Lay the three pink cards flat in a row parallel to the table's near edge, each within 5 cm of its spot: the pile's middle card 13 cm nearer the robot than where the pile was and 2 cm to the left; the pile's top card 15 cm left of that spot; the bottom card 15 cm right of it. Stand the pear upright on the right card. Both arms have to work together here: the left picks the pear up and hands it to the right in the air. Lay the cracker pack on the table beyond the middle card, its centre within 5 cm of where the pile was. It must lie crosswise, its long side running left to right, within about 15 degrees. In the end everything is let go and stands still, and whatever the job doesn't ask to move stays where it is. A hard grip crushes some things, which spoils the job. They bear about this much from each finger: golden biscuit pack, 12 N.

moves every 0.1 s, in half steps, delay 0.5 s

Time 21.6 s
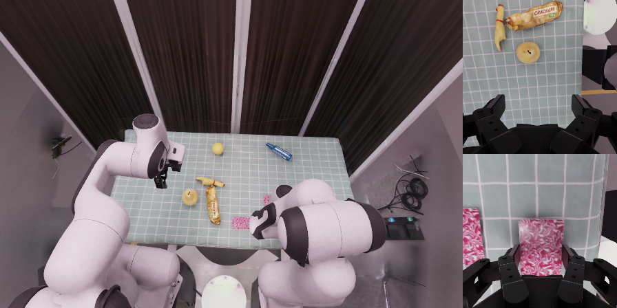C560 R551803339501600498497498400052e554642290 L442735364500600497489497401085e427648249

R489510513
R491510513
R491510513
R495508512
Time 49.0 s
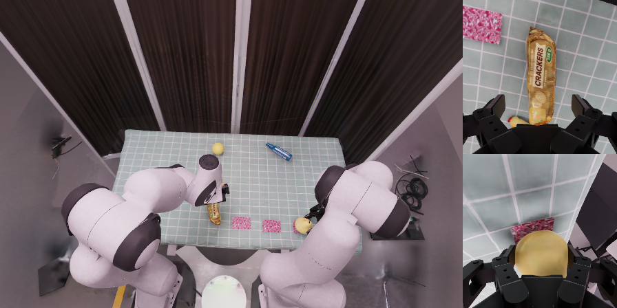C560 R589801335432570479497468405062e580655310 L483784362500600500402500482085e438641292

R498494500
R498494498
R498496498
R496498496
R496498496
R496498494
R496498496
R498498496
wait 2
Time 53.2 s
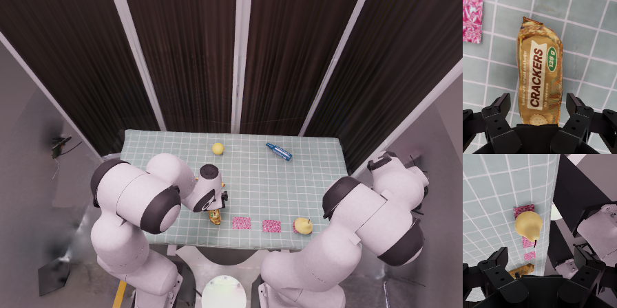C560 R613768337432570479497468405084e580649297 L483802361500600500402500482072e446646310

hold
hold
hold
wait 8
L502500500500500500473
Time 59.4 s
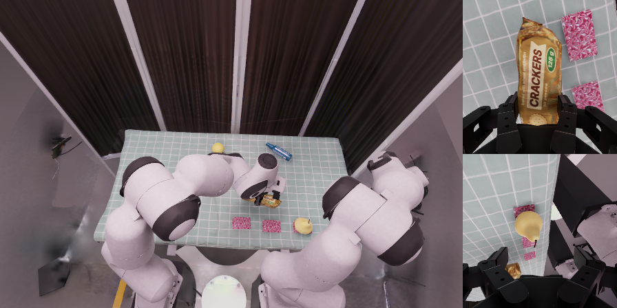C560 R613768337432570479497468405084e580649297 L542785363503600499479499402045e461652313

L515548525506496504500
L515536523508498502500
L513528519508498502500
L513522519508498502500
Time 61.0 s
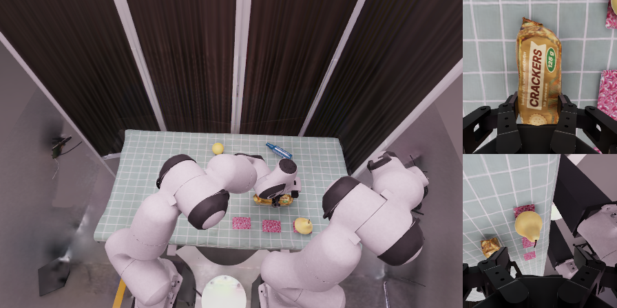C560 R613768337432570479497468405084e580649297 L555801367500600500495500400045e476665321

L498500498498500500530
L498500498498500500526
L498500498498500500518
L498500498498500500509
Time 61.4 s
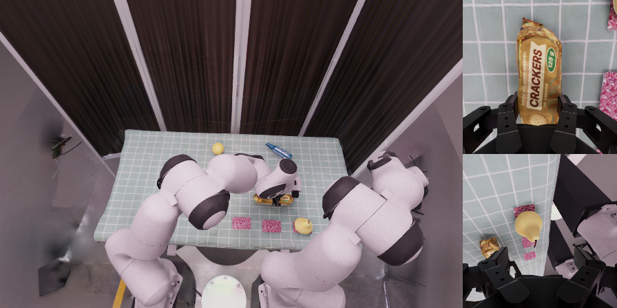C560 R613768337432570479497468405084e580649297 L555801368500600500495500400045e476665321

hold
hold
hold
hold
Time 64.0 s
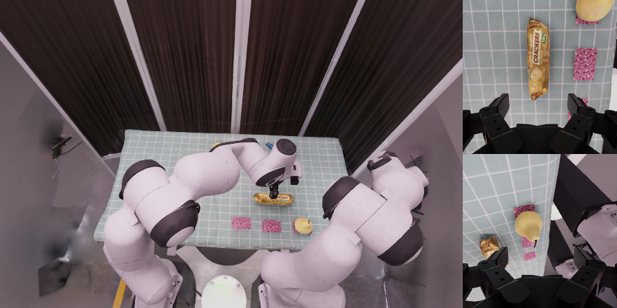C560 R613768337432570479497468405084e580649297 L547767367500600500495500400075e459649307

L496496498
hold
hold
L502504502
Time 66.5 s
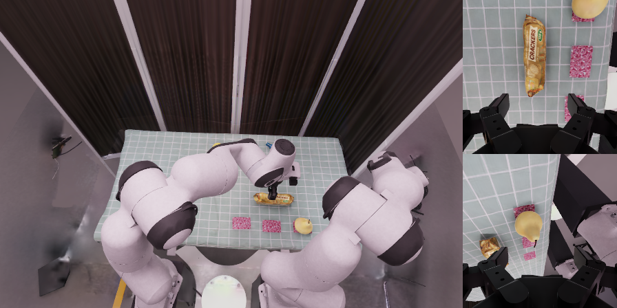C560 R613768337432570479497468405084e580649297 L545766365500600499495499400075e458648306

hold
hold
hold
hold
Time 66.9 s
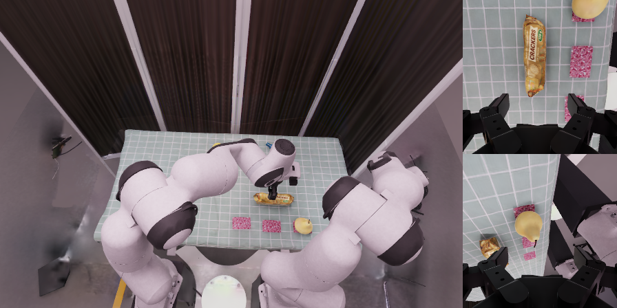C560 R613768337432570479497468405084e580649297 L545766365500600499495499400075e458648306

hold
hold
hold
hold
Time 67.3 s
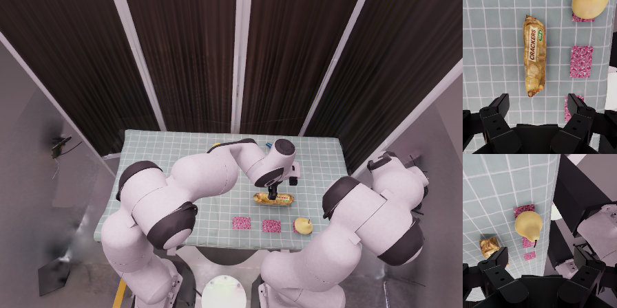C560 R613768337432570479497468405084e580649297 L545766365500600499495499400075e458648306

done
